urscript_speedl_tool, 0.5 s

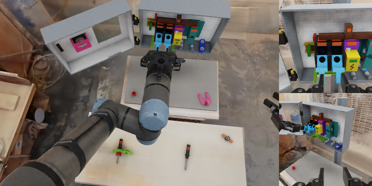R 370 554 182, -49 41 77, 85 0 53, 34. L 63 622 395, 14 41 90, 99 1 -15, 31. Camera 1769, -3 94 35, 100 3 0

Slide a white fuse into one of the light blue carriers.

speedl(in_tool([0.000, 0.000, 0.000, 0.00, 0.00, 0.00]), a=5) # right
rq_move(156) # right
speedl(in_tool([-0.060, 0.058, 0.036, 0.02, 0.24, 0.00]), a=5) # left
rq_move(165) # left
